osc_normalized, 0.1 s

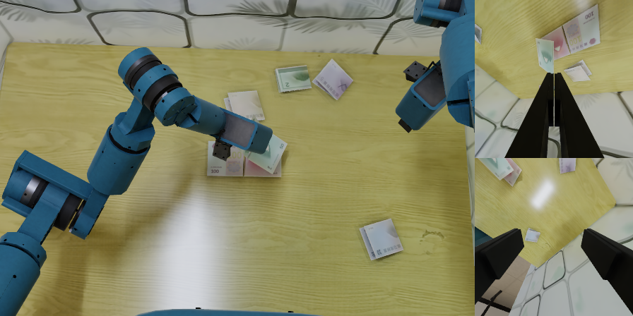R 438 -279 287, -1 1 -100, 70 -71 -2, 68. L 430 4 167, 21 -33 -92, 42 88 -21, 1. Camera 66 5 1229, 28 1 -96, 4 -100 0

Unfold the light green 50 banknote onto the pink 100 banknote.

[0.000, 0.000, 0.000, 0.000, 0.000, 0.000, -0.92, 0.005, 0.007, 0.000, -0.056, 0.092, 0.288, 1.00]
